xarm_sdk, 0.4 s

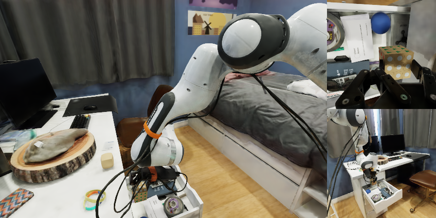R 526 349 -81, 6 35 -94, 7 93 35, 59. Camera 11 466 524, 83 -39 -39, -43 -90 -2
arm.set_servo_cartesian([526.3, 348.7, -80.6, 159.5, 1.9, 174.7])
arm.set_gripper_position(565)

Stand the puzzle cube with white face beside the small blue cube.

arm.set_servo_cartesian([523.4, 341.2, 1.4, 162.5, -0.2, 174.5])
arm.set_gripper_position(176)
